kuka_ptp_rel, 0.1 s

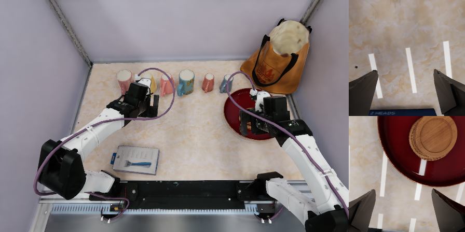R joints 8 54 45 -43 1 -1, 238 -274 138, 60 8 -80, 14 -99 0, 87. L joints -26 80 56 -25 -12 -12, 332 178 126, 66 -9 -75, -15 -99 -2, 87. Camera -107 17 855, 49 4 -87, 1 -100 -4

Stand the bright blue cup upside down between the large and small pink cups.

R: GRIP(87.1)
L: PTP_REL {A1 1.30, A2 -2.56, A3 -1.77, A4 -1.54, A5 0.80, A6 0.60}
L: GRIP(87.2)
